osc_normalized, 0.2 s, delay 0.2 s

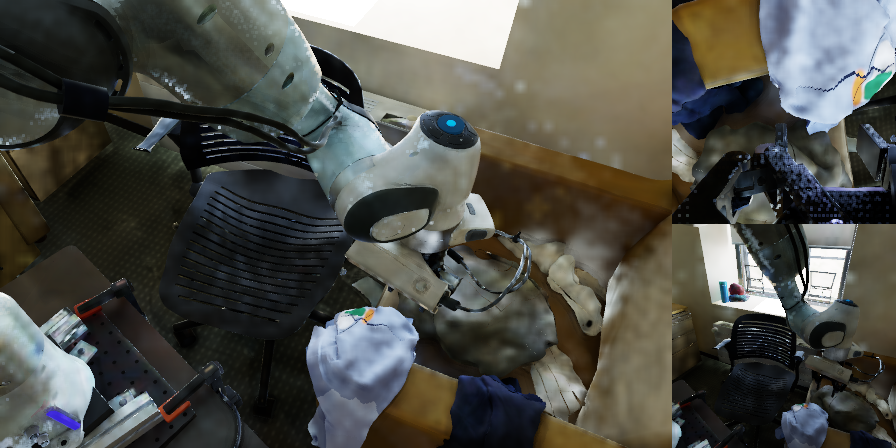R 481 -289 341, -2 0 -100, -8 100 0, 55. Camera 71 -502 1070, 47 42 -78, 67 -74 0

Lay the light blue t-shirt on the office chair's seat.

[-0.172, 0.119, -0.033, 0.010, -0.004, 0.202, -0.24]
